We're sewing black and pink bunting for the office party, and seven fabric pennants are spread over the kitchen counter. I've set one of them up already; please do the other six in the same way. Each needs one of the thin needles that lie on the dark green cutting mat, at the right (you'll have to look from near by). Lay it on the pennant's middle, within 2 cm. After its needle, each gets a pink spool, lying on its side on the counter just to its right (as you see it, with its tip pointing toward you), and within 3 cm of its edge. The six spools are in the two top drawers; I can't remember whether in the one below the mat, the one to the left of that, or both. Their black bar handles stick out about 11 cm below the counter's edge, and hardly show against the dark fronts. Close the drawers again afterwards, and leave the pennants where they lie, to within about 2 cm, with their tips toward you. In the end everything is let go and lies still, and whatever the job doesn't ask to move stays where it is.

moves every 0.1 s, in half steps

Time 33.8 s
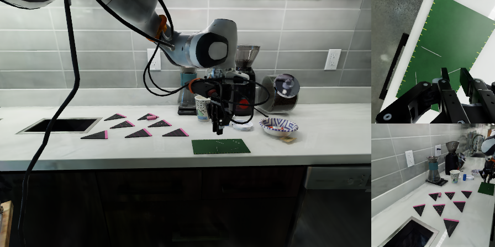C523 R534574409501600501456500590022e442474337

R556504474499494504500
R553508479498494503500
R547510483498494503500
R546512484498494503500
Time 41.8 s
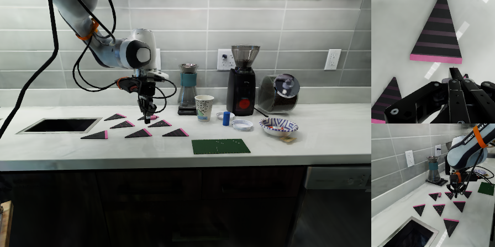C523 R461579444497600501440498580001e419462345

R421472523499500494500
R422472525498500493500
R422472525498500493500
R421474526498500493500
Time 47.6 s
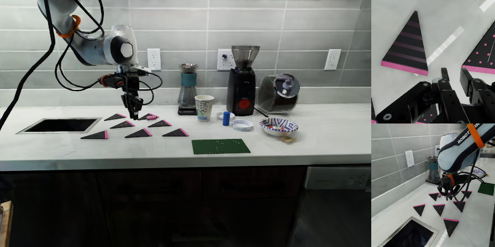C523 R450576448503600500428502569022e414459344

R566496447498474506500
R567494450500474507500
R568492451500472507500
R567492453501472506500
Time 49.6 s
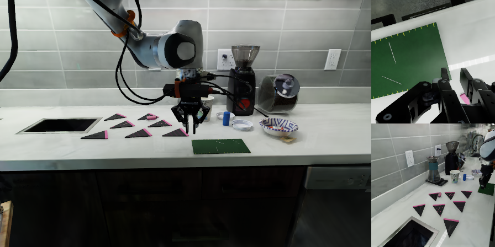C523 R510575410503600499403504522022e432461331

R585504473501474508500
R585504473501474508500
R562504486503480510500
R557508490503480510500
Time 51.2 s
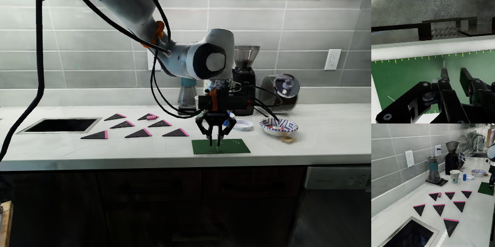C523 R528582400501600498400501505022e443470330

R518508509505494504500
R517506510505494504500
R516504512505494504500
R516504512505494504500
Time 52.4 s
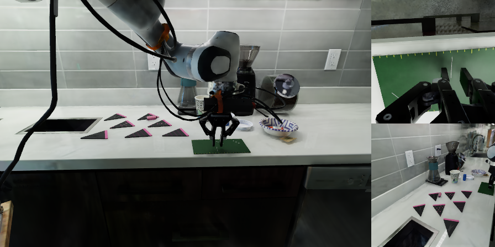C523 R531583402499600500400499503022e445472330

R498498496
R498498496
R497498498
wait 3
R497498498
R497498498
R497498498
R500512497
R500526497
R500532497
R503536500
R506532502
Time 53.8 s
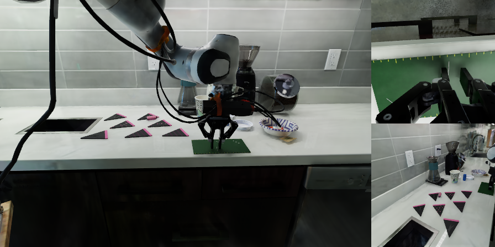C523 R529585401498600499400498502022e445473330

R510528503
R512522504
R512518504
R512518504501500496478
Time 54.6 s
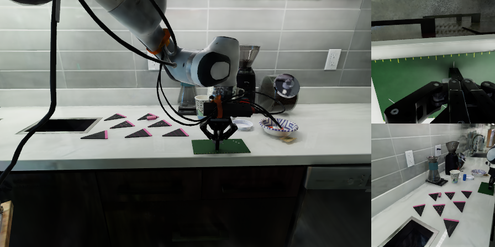C523 R531586402499600501400499503001e446473330

R501516498
R501516498
R501516498
R501516498
R501516498
R501516498
R498482503498508499499
R494448505498516499499
R480434517498530499499
R466422529497540500499
R446430540497546500500
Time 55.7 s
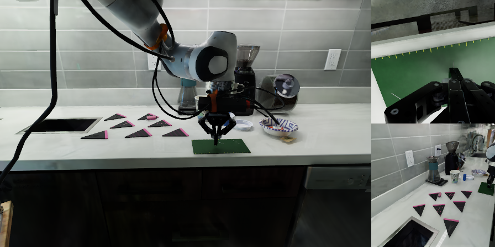C523 R529582405500600501401500516001e444472331

R436444542496550502499
R431460543496552502499
R429472539496554502499
R428476537496554502499
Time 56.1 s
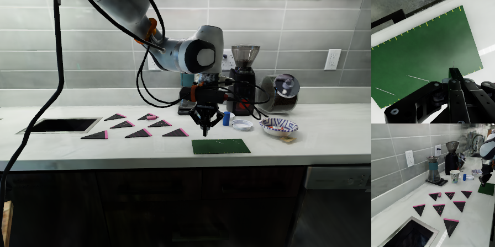C523 R520579414500600501408499540001e440470335

R429476535496554502499
R431474536497554500499
R431474536497554500499
R433474537498554499499
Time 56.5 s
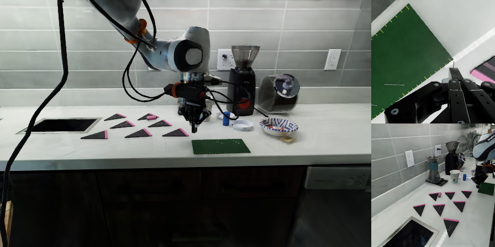C523 R511579422499600500421499562001e436469338

R433474537498554499499
R434474539498554499499
R436476540500554500499
R441484536500552500499
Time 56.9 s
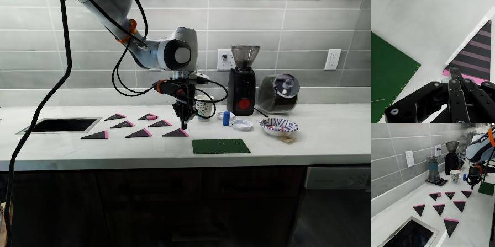C523 R501579429499600500440499580001e432468342

R449490529500546500499
R458494524498540499499
R473502513500528497499
R484506505501520498499
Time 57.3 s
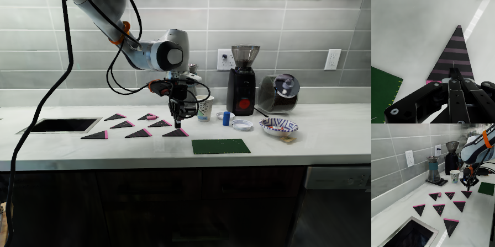C523 R495580433499600500454500589001e429468344

R492510501501514498499
R496510499500510500499
R496508502500508500499
R495508504500508500499
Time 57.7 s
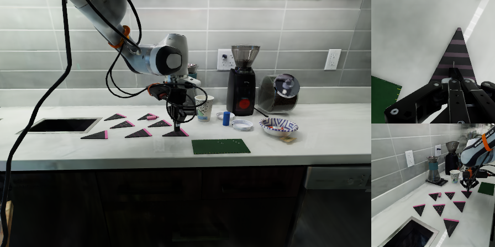C523 R495584433499600500457500590001e429469345

R495506506500508500499
R495504504500508500499
R496498505500506500499
R496492505
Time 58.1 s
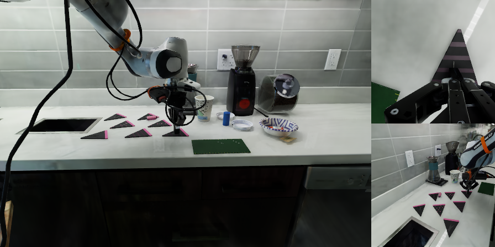C523 R494586433499600500458500591001e430470345

R496488505
R496488505
R496488505
R498488503
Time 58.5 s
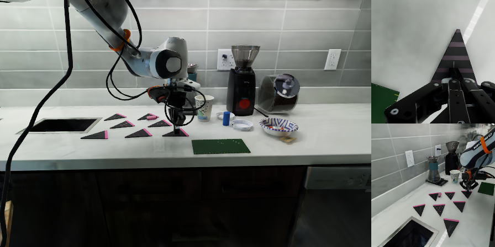C523 R494586433499600500459500591001e429470346

R498488503
R500488500
R503488500
R501492498
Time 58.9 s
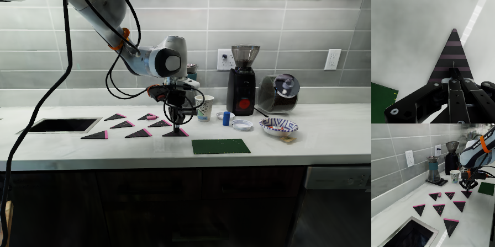C523 R494585434500600500460499592001e429470346

R500496497
hold
R498502496
R498502496
hold
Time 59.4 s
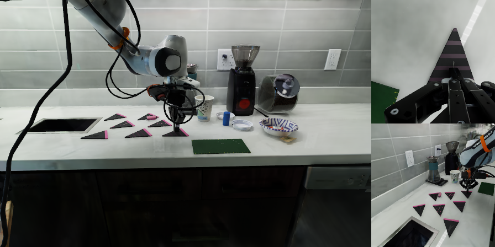C523 R494584434500600500460500592001e429469346

hold
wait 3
R500506500
R498510499
R498510499500500500521
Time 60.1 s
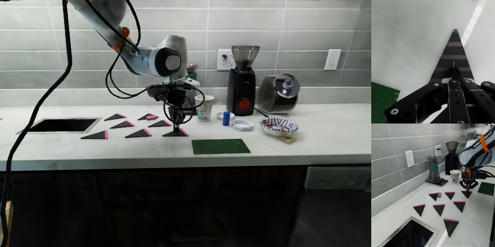C523 R494584434499600500460500592002e429469346

R498510499500500500521
R498510499500500500519
R498510499500500500510
R498510499
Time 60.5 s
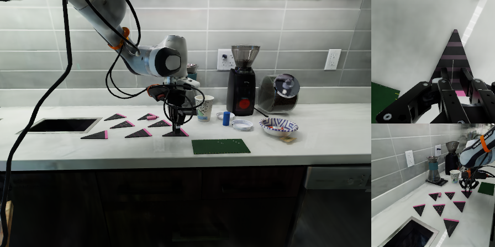C523 R494585433499600500460500592022e429469346

R498510499
R499508502
R499506502
hold
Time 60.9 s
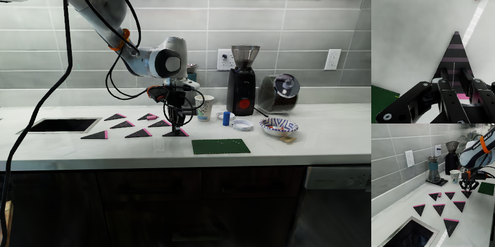C523 R494586433499600499460500592022e429470346

hold
hold
hold
R507470500501512498500
R511440496501524498500
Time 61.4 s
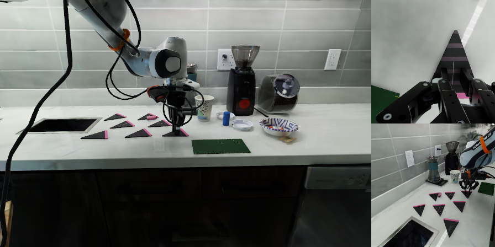C523 R494585433499600500463500593022e429469346

R531432485501536498500
R546430474500544500500
R557448463497548500500
R564466460498550503500
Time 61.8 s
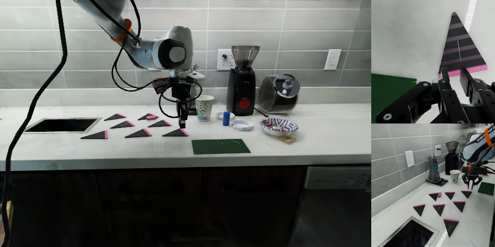C523 R501577430502600501484499599022e428467344

R567482460498552503500
R570490462496552505500
R572494466496552505500
R574498470499552504500
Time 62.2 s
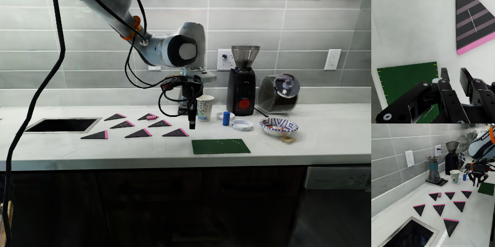C523 R512575423502600501511499599022e431468343

R576500471499552504500
R576500471499550504500
R576500471498550503500
R577500473498550503500
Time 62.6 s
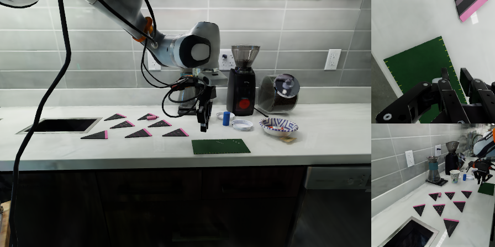C523 R521576418502600501534498594022e434471343

R555500483498536503500
R550504487499534504500
R546506489499532504500
R544506488498532506500
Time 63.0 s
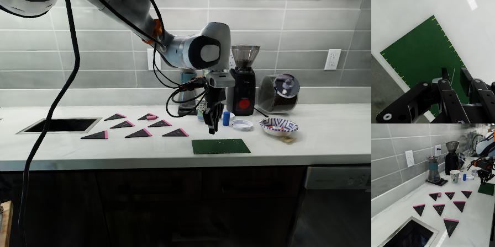C523 R530576414502600501553498585022e437475343

R534504491498522506500
R525512496499514504500
R518516499499510504500
R514520501499506504500
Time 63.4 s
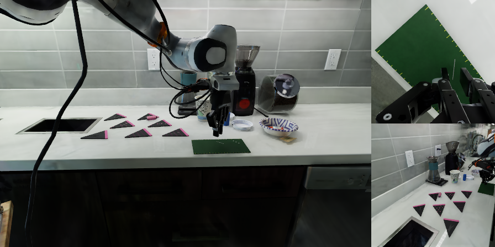C523 R533578413501600500560499580022e439478344

R514520501498506503500
R514518501
R514516501
R514516501500504503500
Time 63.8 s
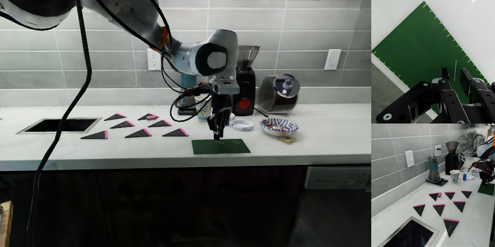C523 R534581412501600499561500579022e440480344

R513512502
R513506502
R512502504
R511500506
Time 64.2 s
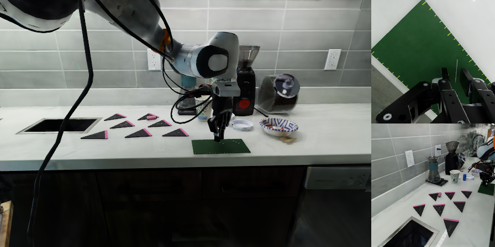C523 R534583412500600499562500579022e441481345

R509498504
R508500503
hold
hold
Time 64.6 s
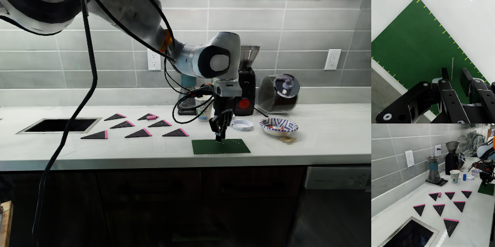C523 R536583412501600500562499578022e442482345

hold
hold
R496498499
hold
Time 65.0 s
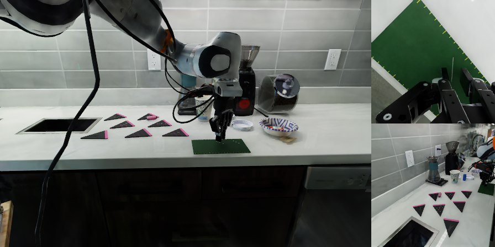C523 R536583412500600500562500578022e442483345

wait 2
R500512500
R501526498
R501532498
R503534500
R505526504
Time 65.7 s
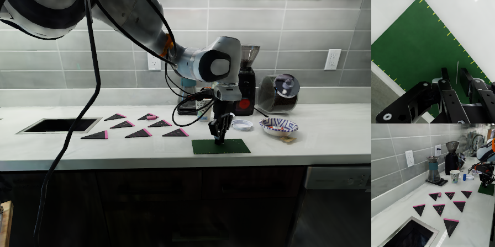C523 R535586412499600499562502578022e442484345

R508518506
R506518505502500497478
R508518506502500497478
R506518505502500497481
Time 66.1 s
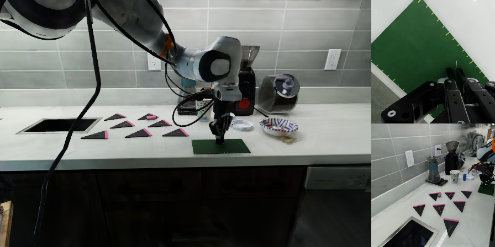C523 R535586412499600499562501578005e442484345

R505518504501500498491
R505518504
R503516502
R505516504
R503516502
R503516502
R505516504
R503516502
R495476504501492498499
R485436507501482498499
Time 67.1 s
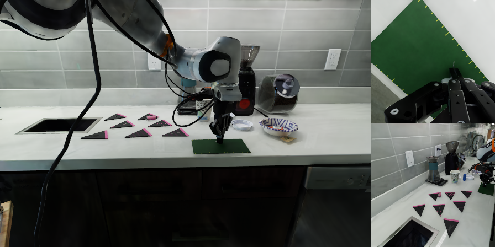C523 R535586412499600499562501579001e442483345

R460426513501470498499
R434420516501462498499
R409434512498458499499
R392454505496456499499
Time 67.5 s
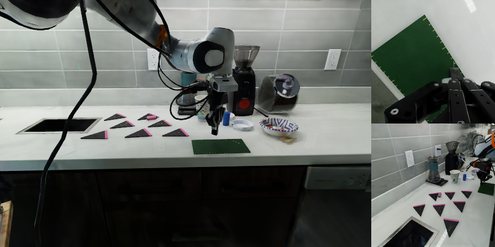C523 R529579418500600501549499587001e439479345

R386468500496456499499
R385476497497454498499
R386478496497454498499
R388476494498454499499
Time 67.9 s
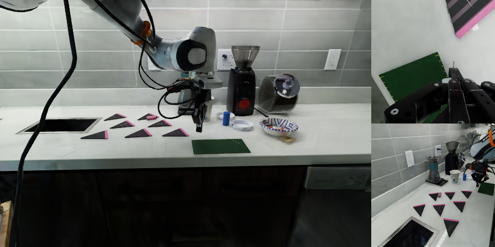C523 R515579422499600501531500595001e433472344

R389474492498454499499
R392472492500454497499
R392472492498454496499
R392474492498454496499
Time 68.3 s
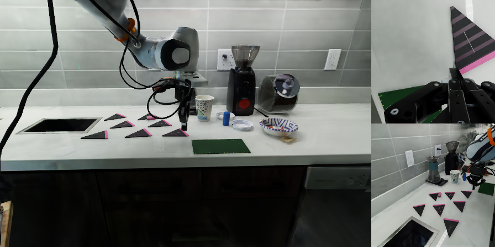C523 R500579425498600501512500599001e428466343

R392474492498454496499
R393476493499454494499
R396476493499454494499
R396476493499454494499
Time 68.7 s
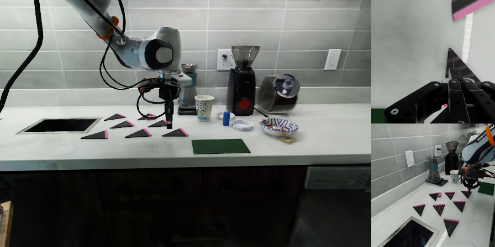C523 R487579429498600500494499600001e423462342

R398476494499452494499
R400476494499452494499
R400476494501454496499
R403476493501454496499
